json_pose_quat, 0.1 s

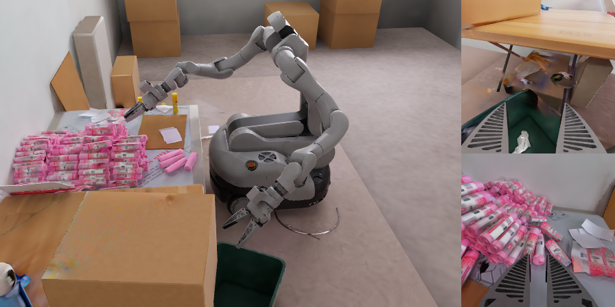R 753 -18 63, 82 21 -54, 26 -97 0, 31. L 304 762 -40, 75 28 -59, 35 -94 -1, 103. Base. Camera 430 1846 1084, -9 -82 -56, -99 11 0
{"right": {"position": [0.753, -0.018, 0.063], "rotation": [0.062, -0.869, -0.113, -0.478], "gripper": 0.031}, "left": {"position": [0.304, 0.762, -0.040], "rotation": [0.084, -0.879, -0.155, -0.443], "gripper": 0.103}, "base": [0.000, 0.000, 0.000]}

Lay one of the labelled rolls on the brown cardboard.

{"right": {"position": [0.755, -0.018, 0.062], "rotation": [0.062, -0.869, -0.113, -0.477], "gripper": 0.030}, "left": {"position": [0.303, 0.763, -0.039], "gripper": 0.105}, "base": [0.000, 0.000, 0.001]}
